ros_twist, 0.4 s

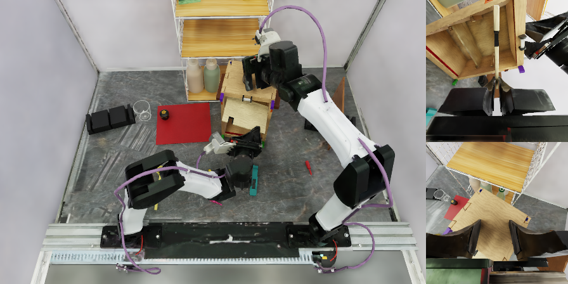R 440 -102 289, 82 35 -45, 39 -92 0, 69. L 294 -103 190, 100 -9 3, -5 -25 97, 6. Camera -189 12 955, 50 2 -87, 0 -100 -3

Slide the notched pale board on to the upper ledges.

right_twist: {linear: {x: 0.000, y: 0.000, z: 0.000}, angular: {x: 0.00, y: 0.00, z: 0.00}}
right_gripper: {position: 0.070}
left_twist: {linear: {x: 0.055, y: -0.011, z: -0.005}, angular: {x: 0.00, y: 0.00, z: 0.00}}
left_gripper: {position: 0.000}
